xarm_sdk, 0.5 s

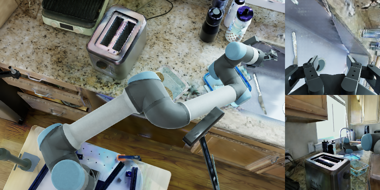R 786 -655 45, 35 -66 -67, 32 -58 75, 60. Camera -42 -302 1508, 32 10 -94, 31 -95 0
arm.set_servo_cartesian([785.9, -654.7, 44.7, 131.7, 0.2, 28.3])
arm.set_gripper_position(597)

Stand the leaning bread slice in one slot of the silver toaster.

arm.set_servo_cartesian([787.0, -648.6, 57.4, 131.3, 0.1, 28.3])
arm.set_gripper_position(598)
